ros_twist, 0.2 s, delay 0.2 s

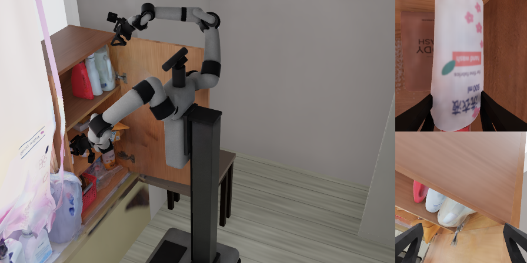R 389 -145 591, 78 3 -62, 31 -88 36, 89. L 508 182 124, 91 24 -35, -25 97 0, 45. Camera -838 1714 1545, 32 -76 -56, -92 -39 0

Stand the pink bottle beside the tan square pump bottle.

right_twist: {linear: {x: 0.000, y: 0.000, z: 0.000}, angular: {x: 0.00, y: 0.00, z: 0.00}}
right_gripper: {position: 0.089}
left_twist: {linear: {x: 0.066, y: 0.009, z: -0.050}, angular: {x: -0.01, y: 0.00, z: -0.01}}
left_gripper: {position: 0.033}
